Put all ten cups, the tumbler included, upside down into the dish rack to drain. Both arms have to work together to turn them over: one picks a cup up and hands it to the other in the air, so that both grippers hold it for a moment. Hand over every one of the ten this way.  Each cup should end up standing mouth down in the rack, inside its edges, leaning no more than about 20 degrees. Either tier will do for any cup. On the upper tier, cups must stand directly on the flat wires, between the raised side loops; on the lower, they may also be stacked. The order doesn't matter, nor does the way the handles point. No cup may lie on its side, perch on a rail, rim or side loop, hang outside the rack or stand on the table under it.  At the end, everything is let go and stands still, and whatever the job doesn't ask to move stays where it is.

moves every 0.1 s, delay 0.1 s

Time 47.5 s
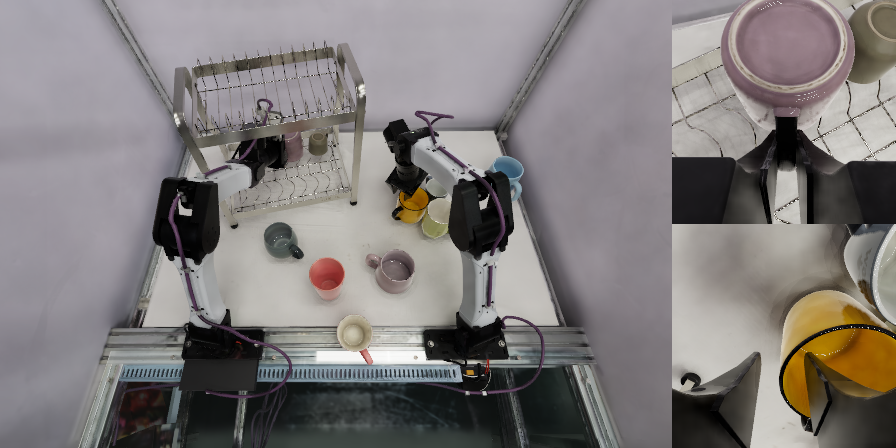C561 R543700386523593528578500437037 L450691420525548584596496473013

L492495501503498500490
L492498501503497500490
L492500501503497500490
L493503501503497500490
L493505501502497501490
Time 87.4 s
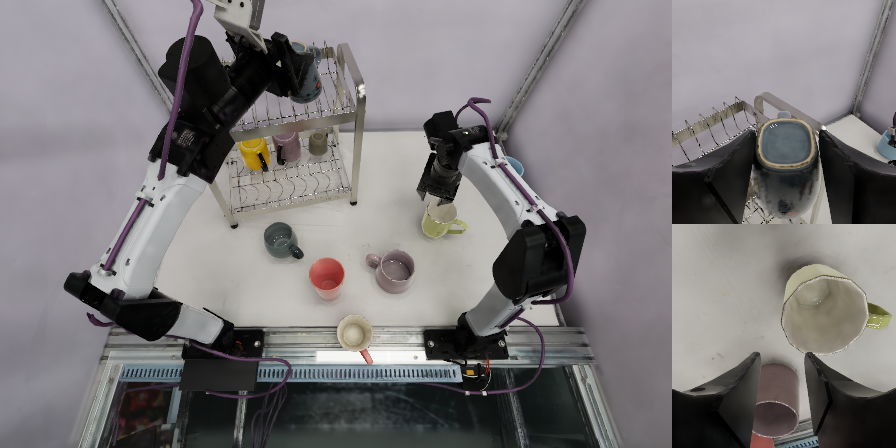C561 R557676365514593533591501459037 L479581383552483584585499447051

L510501540502496499490
L508503537502497499490
L507501535502497499490
L504502527502497499490
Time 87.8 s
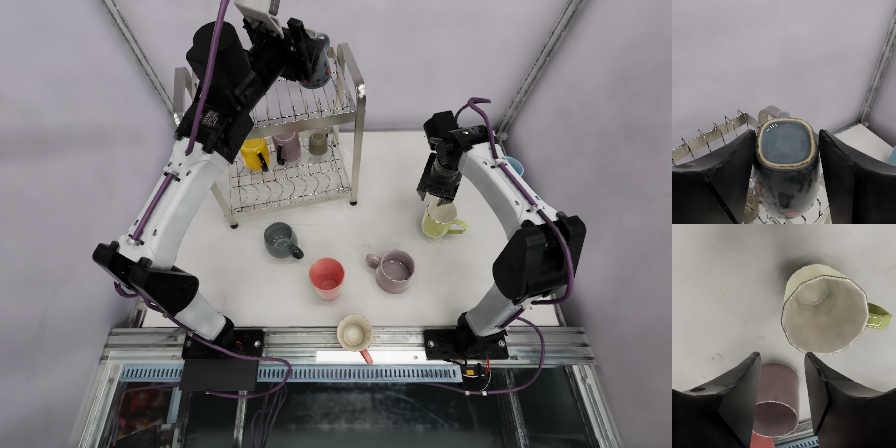C561 R557676365514593533591501459037 L483582393550482585586499449051

L504503523
L503502519
L503500518
L502501518
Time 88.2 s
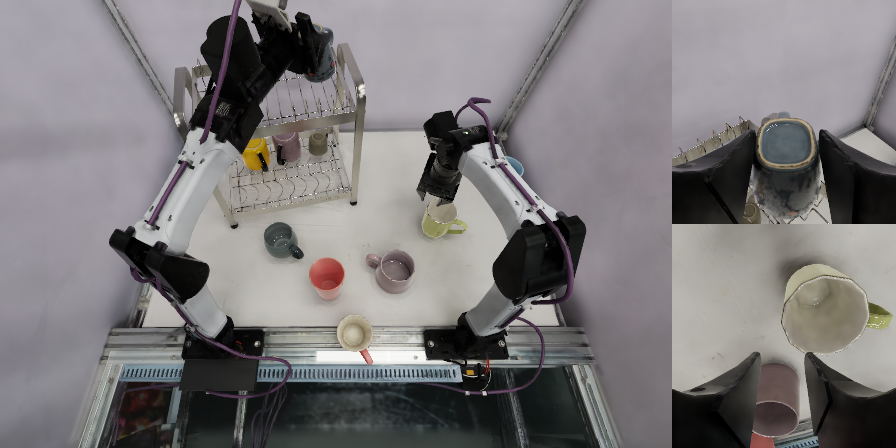C561 R557676365514593533591501459037 L485583399549481585587499450051

L502503517
L502504515
L502504515500498500490
L502503514
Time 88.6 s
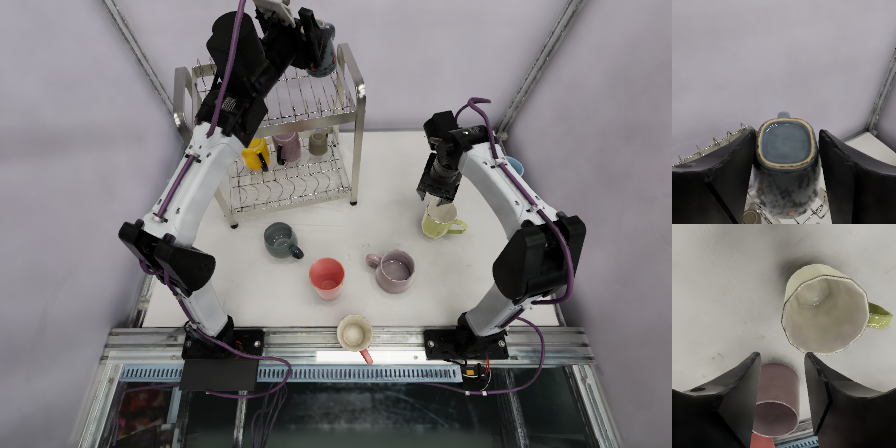C561 R557676365514593533591501459037 L486583402549480585587499450051

L501503513
L501505510
L500507509
L499507508
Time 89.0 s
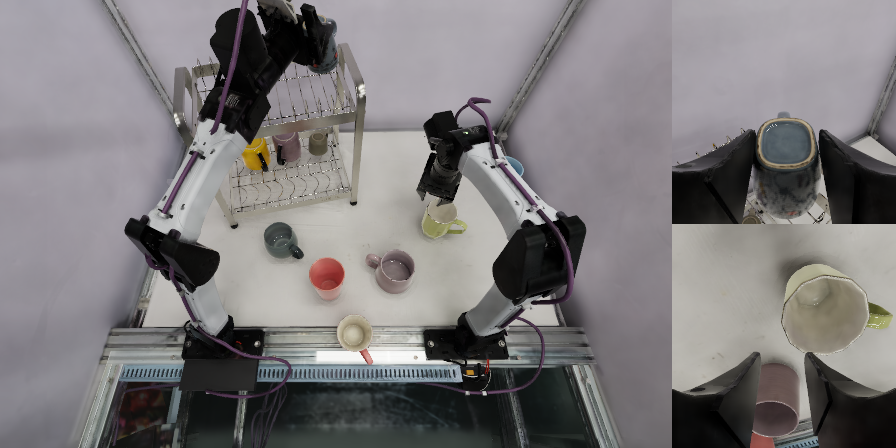C561 R557676365514593533591501459037 L486582404548479585587499451051

L499506507
L499506507
L499506507
L499506507
L500505505
L500502502
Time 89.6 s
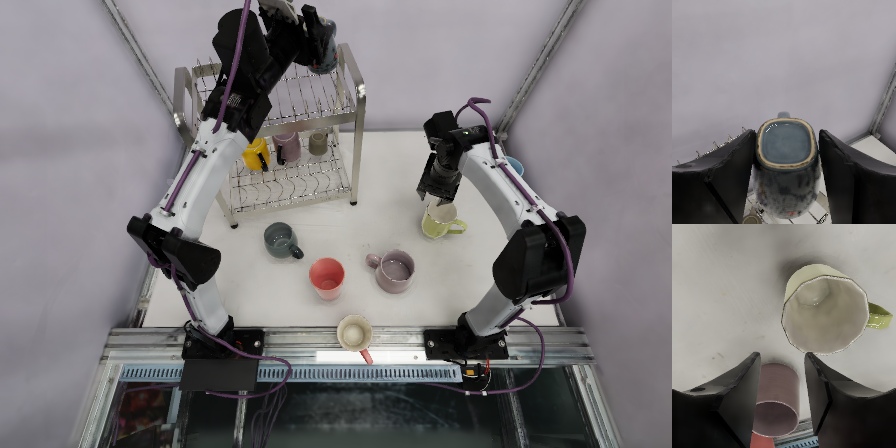C561 R557676365514593533591501459037 L486584406547480586587499452051

hold
L500498498
L500498498
L500498498
L500498498
L500498498
L500498498
L500498498
L500498498
L500498499
L500498499
L500498498
L500498499
L500498499
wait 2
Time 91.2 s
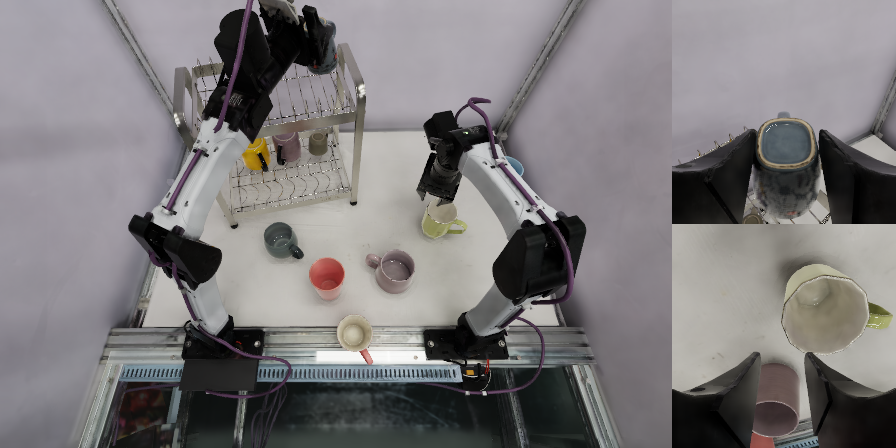C561 R557676365514593533591501459037 L486584406547480586588499452051

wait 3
R501506502 L501505500499500501490
R502511504 L501509501498500502490
R503524507 L502520503495500503490
R504538509 L503531505492500505490
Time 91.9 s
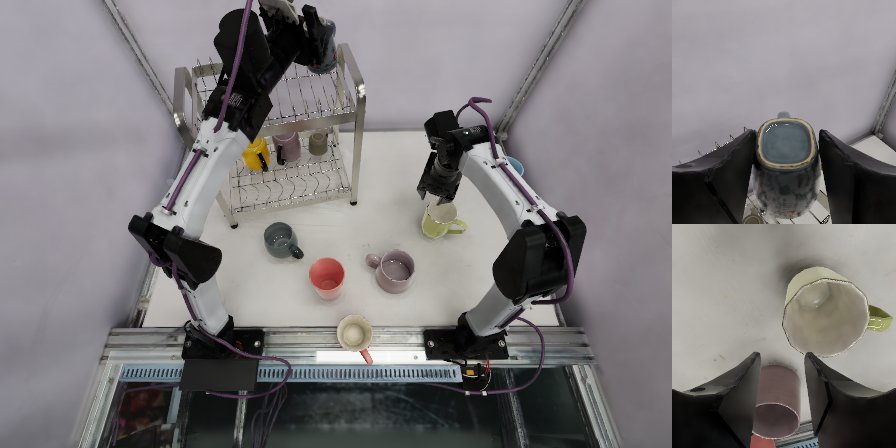C561 R557676367513593535591502459037 L486584406547480586588500452051

R504547507 L505543508488500507490
R503547508 L506553510486500508490
R501533507 L505547508487500507490
R500521506 L505549510487500507490
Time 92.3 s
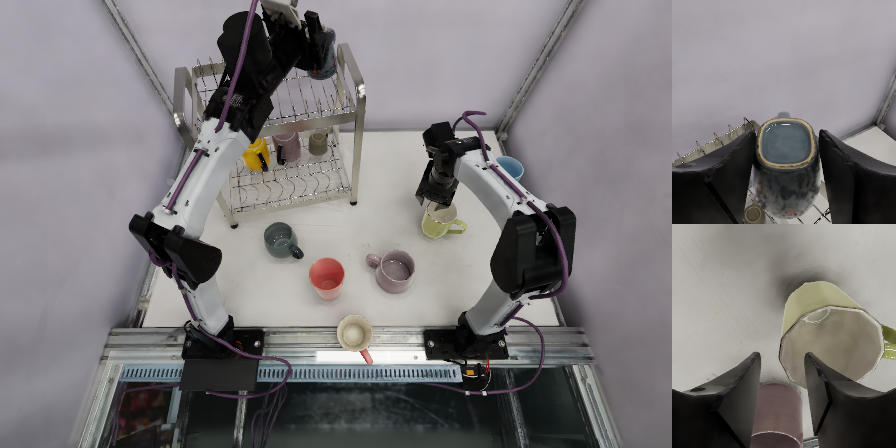C561 R558687368514594532590501457037 L486589407547486587588500452051

R500514503 L505548509488500507490
R501514500 L506547510488500507490
R501515497 L506546510489500506490
R501513495498498499500 L506543509490500506490
